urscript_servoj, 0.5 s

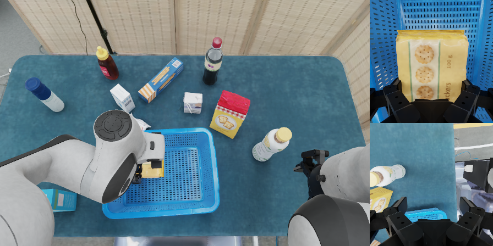R joints 1 -41 0 -153 0 112 44, 331 -247 326, 1 0 -100, -100 -2 -1, 85. L joints -4 -2 -11 -156 0 153 21, 388 152 111, -1 1 -100, -99 -16 1, 78. Camera 250 2 855, 36 3 -93, 12 -99 1
servoj([0.0129, -0.7177, -0.0038, -2.6696, -0.0037, 1.9589, 0.7733]) # right
rq_move(0) # right
servoj([-0.0619, -0.0436, -0.1919, -2.7168, -0.0023, 2.6617, 0.3742]) # left
rq_move(21) # left

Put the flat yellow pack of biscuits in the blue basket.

servoj([-0.0607, 0.1333, -0.1780, -2.7189, 0.0946, 2.8481, 0.2833]) # left
